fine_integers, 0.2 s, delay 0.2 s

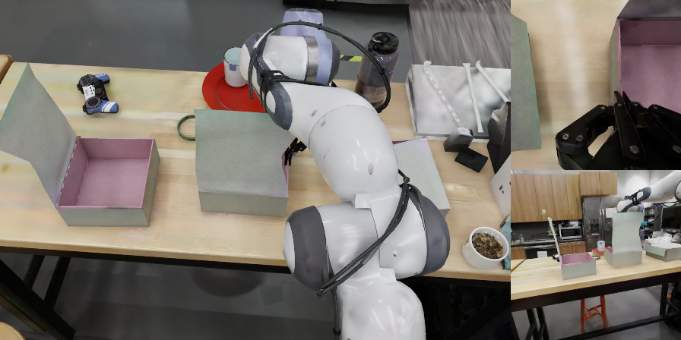R 591 -104 81, -36 17 -92, 39 92 2, 5. Camera 5 175 941, 55 -19 -81, -32 -95 0
59143,-10381,8107,-5432,-26901,-1442,452

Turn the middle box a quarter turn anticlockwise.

59182,-10780,8080,-4994,-26877,-1074,0
